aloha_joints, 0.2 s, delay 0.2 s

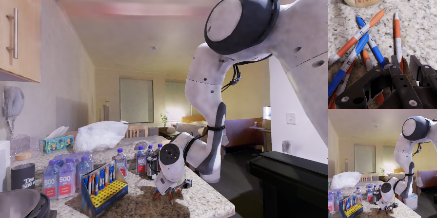R joints 2 17 -14 -139 -103 154 -33, 506 -167 24, 35 -58 -73, -85 -52 1, 24. Camera 113 326 417, 70 -71 1, -71 -70 -2
[0.040, 0.304, -0.248, -2.423, -1.806, 2.684, -0.578, 0.28]

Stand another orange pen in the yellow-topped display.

[0.025, 0.339, -0.250, -2.398, -1.811, 2.719, -0.575, 0.27]
